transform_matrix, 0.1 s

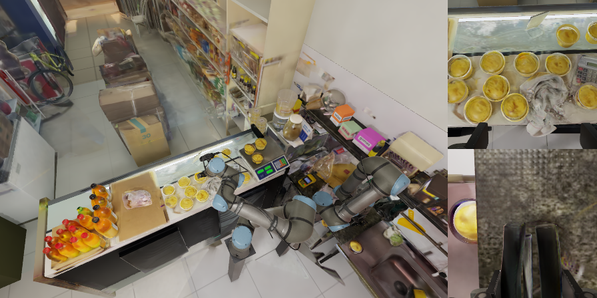R -174 -610 -100, -12 -5 -99, 99 5 -13, 59. L 373 364 425, 48 1 -88, 1 -100 -1, 88. Camera -321 567 1529, 58 -26 -77, -41 -91 0
right matrix: -0.057 0.991 -0.124 -0.174 0.997 0.051 -0.051 -0.610 -0.044 -0.127 -0.991 -0.100; gripper: 0.059
left matrix: 0.878 0.008 0.479 0.373 0.003 -1.000 0.011 0.364 0.479 -0.008 -0.878 0.425; gripper: 0.088

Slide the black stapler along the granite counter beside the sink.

right matrix: -0.109 0.985 -0.130 -0.188 0.993 0.102 -0.065 -0.606 -0.051 -0.136 -0.989 -0.118; gripper: 0.030
